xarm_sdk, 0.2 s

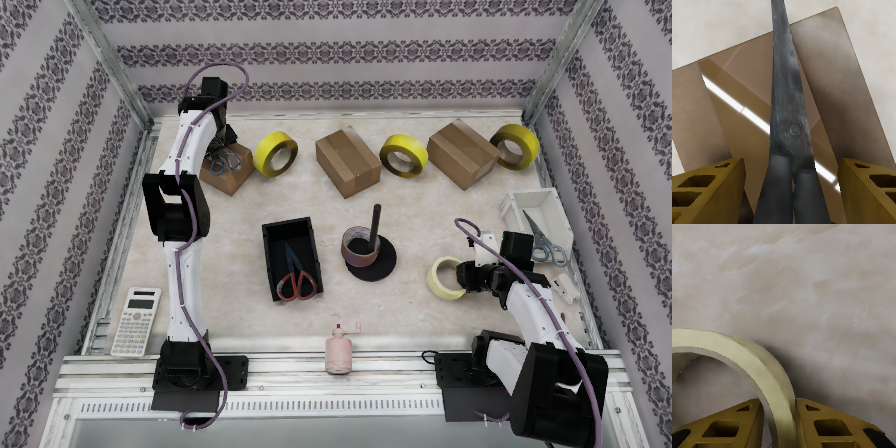R 220 -300 37, 50 21 -84, 17 -98 -15, 14. L 556 331 99, 34 28 -90, 62 -78 -1, 48. Camera -169 3 961, 49 1 -87, -1 -100 -1
right.set_servo_cartesian([219.8, -300.3, 36.6, -170.1, -31.4, 4.4])
right.set_gripper_position(130)
left.set_servo_cartesian([555.9, 331.3, 99.1, -179.4, -26.3, 38.2])
left.set_gripper_position(435)

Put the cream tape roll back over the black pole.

right.set_gripper_position(0)
left.set_gripper_position(440)
